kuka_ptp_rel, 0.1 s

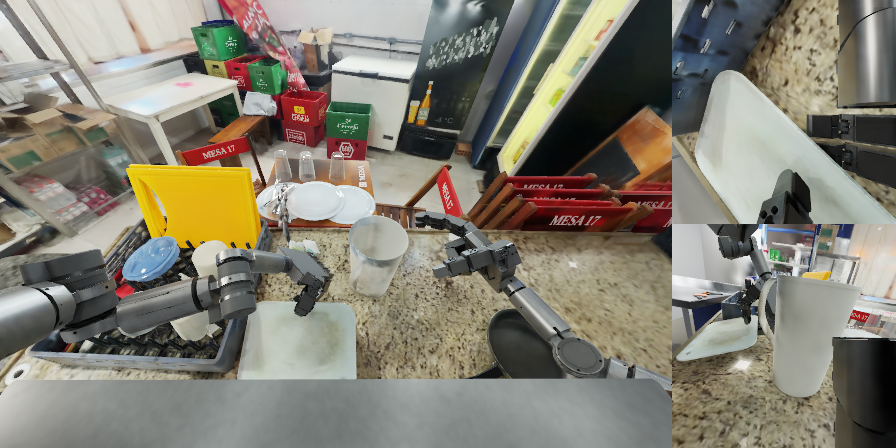R joints 100 -48 36 92 -85 -33 12, 365 -251 238, -17 94 -31, -72 10 69, 162, tips -101 4 163, -215 -173 118, -194 -199 119, -51 -80 42, -35 -101 41. L joints -139 -88 -13 77 147 52 -27, 313 103 62, -56 43 -71, 79 1 -61, 30, tips -109 60 138, -110 91 141, -85 105 141, -47 84 40, -28 103 41. Torso joints 42. Base. Camera 35 1 726, 68 -1 -73, 0 -100 1

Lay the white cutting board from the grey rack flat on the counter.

L: PTP_REL {A1 0.40, A2 0.03, A3 0.04, A4 0.03, A5 1.42, A6 -0.25, A7 -0.68}
L: GRIP(40.9)
L: SET_thumb({thumb_x 0.1, thumb_y -1.4, thumb_z 1.0})
L: SET_index({index_x -2.3, index_y 2.5, index_z 0.7})
L: SET_middle({middle_x -2.3, middle_y 2.8, middle_z 0.8})
